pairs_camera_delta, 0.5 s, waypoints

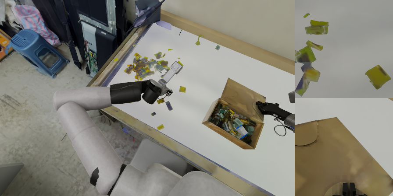R 587 29 720, -28 -44 85, 93 -33 13, 2. L 120 -55 803, 39 -9 92, 73 64 -25, 35. Camera 747, 1 -35 -94

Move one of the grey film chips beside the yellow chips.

R: position x=+0 y=-1 z=-3 rotation rx=+0.1 ry=+0.1 rz=+0.0 grip=+40 | L: position x=+0 y=-2 z=-3 rotation rx=+0.6 ry=-0.5 rz=+0.0 grip=+10
